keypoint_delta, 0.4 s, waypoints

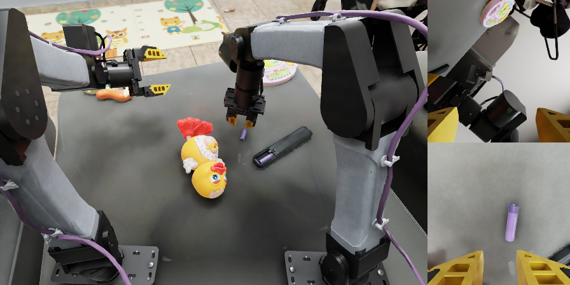R 87 493 421, 0 100 -2, 97 -1 -26, 22. L -117 380 487, 87 24 43, -13 -74 67, 59. Camera 551, 2 81 58, 100 -2 0

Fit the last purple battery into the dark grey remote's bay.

R510518498496499504503499496 L500500500500497503501503497
